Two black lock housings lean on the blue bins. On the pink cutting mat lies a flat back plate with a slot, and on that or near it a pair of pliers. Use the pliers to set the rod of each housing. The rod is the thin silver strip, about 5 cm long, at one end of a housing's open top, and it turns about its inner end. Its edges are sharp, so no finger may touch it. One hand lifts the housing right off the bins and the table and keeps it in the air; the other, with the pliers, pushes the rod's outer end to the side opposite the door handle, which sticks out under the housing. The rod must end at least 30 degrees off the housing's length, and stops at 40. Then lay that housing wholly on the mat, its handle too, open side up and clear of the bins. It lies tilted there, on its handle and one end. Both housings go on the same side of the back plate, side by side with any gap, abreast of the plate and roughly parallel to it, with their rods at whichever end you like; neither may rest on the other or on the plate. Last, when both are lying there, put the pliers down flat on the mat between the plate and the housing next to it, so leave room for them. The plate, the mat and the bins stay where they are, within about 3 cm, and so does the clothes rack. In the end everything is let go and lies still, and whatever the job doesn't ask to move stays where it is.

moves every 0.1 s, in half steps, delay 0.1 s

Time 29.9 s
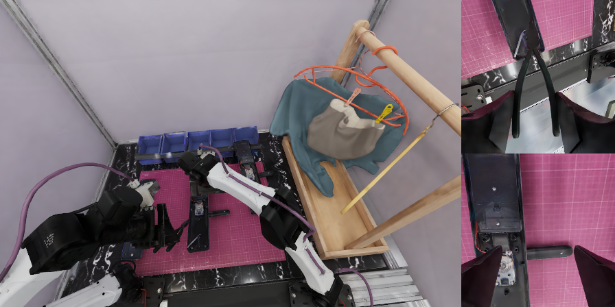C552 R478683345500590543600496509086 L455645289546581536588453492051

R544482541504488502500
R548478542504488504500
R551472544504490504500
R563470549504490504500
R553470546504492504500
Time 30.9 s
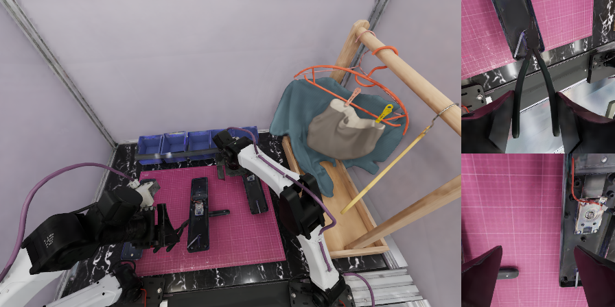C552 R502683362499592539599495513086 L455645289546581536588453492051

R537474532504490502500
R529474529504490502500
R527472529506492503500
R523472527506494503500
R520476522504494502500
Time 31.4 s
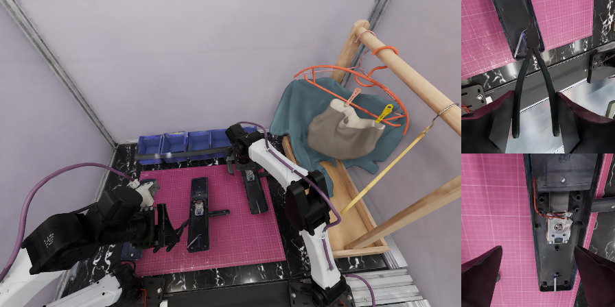C552 R510682367498592538599495515086 L455645289546581536588453492051

R512478517504494502500
R510478515504494502500
R513484513502494500500
R515484514
R518484516
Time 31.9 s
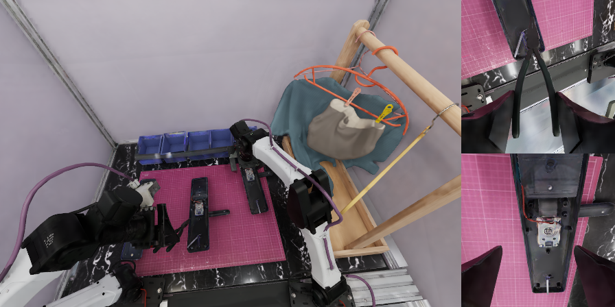C552 R513680369497592539599496517086 L455645289546581536588453492051

R515488514
R509490509
R503492506
R500492504
R500492504
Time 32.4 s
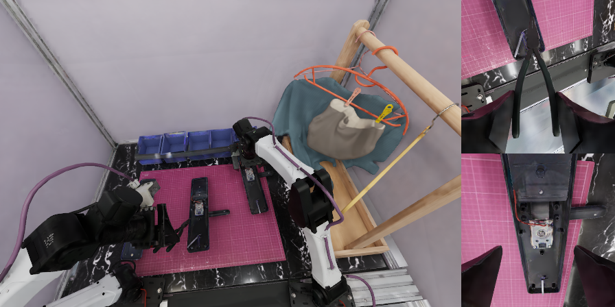C552 R515680371497592539598496517086 L455645289546581536588453492051

R500492504
R500494504
hold
R502504500
R504506500
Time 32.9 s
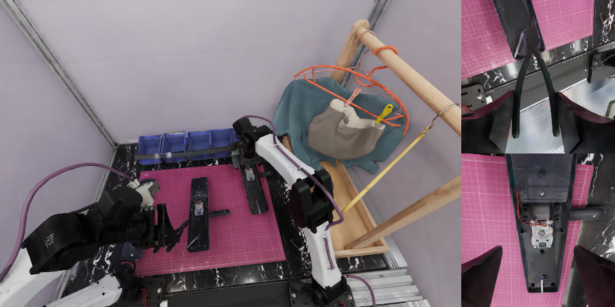C552 R515678371496592540598496518086 L455645289546581536588453492051

R502504500
R502504500
R500504500
R500504500
R500504500
R500504500
R500504500
R500504500
R500504500
hold
hold
R500504500
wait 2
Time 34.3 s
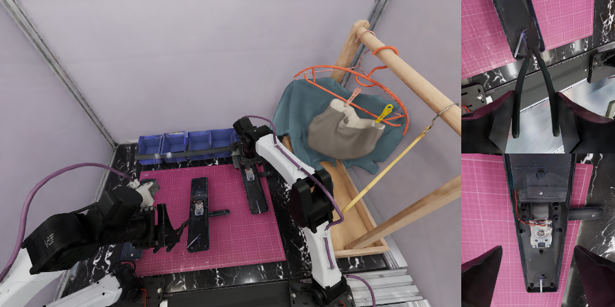C552 R515678371496592540598496518086 L455645289546581536588453492051

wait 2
R500504502
R501508506
R503520512502498502500
R504530521
R504534521
R502536520504496500500
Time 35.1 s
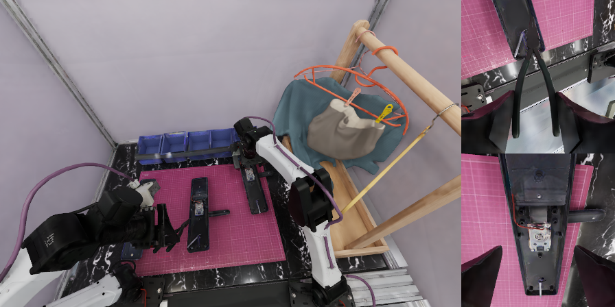C552 R516681373496592539598496518086 L455645289546581536588453492051

R499530512
R495522509
R495514509
R495512508
R495516506
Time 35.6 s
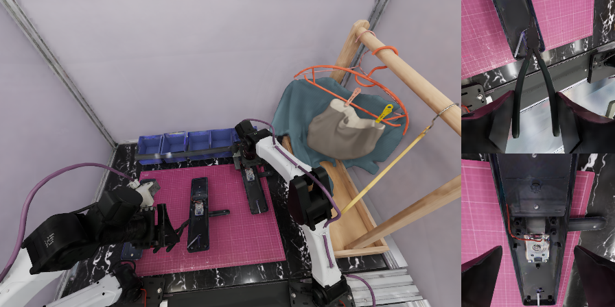C552 R516684374496592540598496519086 L455645289546581536588453492051

R498520504
R497526506
R497530508
R497528508
R497526508
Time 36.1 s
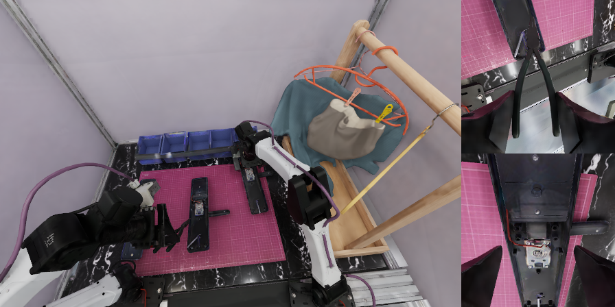C552 R516687375496591540598496519086 L455645289546581536588453492051

R499524506
R499524508
R499520506
R499518506
R499516506
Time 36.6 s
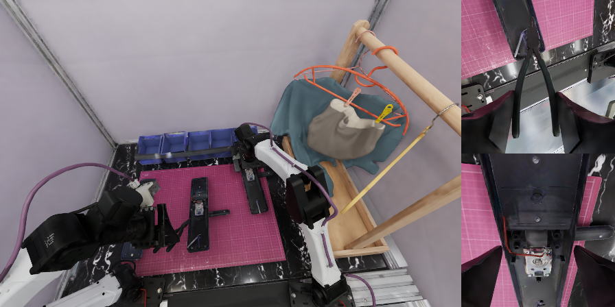C552 R516690376496592540598496519086 L455645289546581536588453492051

R498514504
R500512504
R500510502
R500510502
R500508502
R500510502
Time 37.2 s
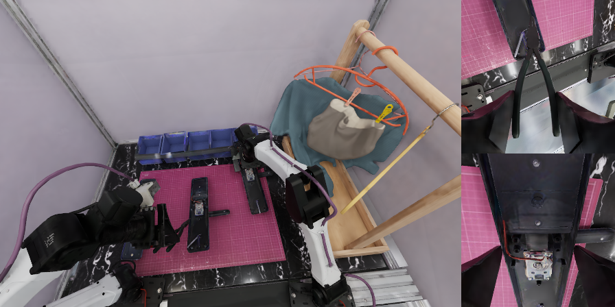C552 R516691376496591541598496519086 L455645289546581536588453492051

R500508500
R500506500
hold
hold
hold
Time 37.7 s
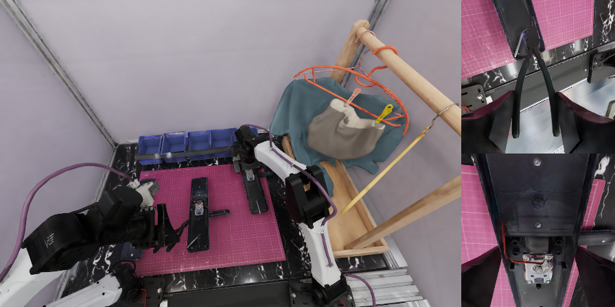C552 R516693376496591541598496520086 L455645289546581536588453492051

hold
hold
hold
R500498500498500500460
R500498500498500500460
R500498500498500500460
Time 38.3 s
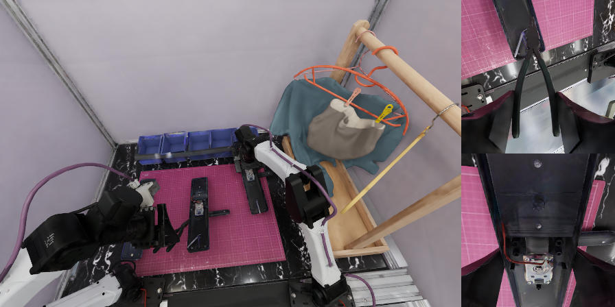C552 R516692376495591541598496520075 L455645289546581536588453492051

R500498500498500500460
R500498500498500500460
R500498500498500500460
R500492502500500500490
R498486504
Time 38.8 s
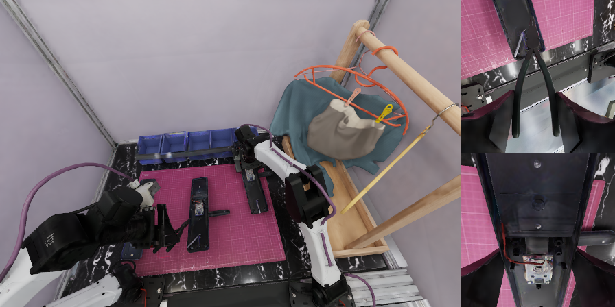C552 R516692376496592540598496520074 L455645289546581536588453492051

R497472508506500503490
R495456511508500503490
R494436513512500503490
R492414517513502506490
R492396515513502506490
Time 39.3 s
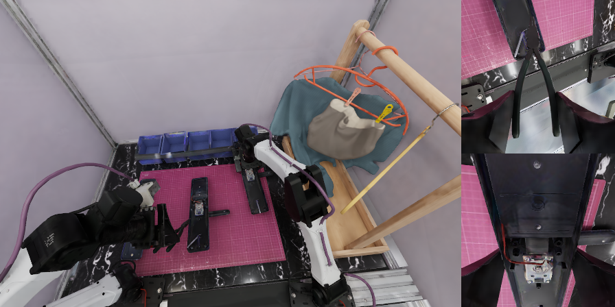C552 R516692376496592539598496520074 L455645289546581536588453492051

R490378515513502506490
R485374508515504506490 L502500500
R479372506519506506490 L504500500
R470382499519508506490 L518502504502502502490
R465392492517512506490 L532504506504504502490
